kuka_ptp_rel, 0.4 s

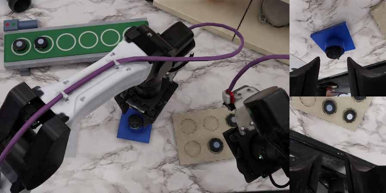R joints 32 63 49 -56 1 1, 171 -197 117, 28 17 -94, 51 -86 0, 43. L joints -43 127 105 -69 1 -12, 279 31 60, -1 0 -100, -52 -85 0, 47. Camera 23 18 853, 35 0 -94, 3 -100 1

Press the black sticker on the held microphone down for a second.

R: GRIP(43.9)
L: PTP_REL {A1 -0.03, A2 -0.05, A3 -0.33, A4 0.19, A5 0.00, A6 -0.03}
L: GRIP(48.5)
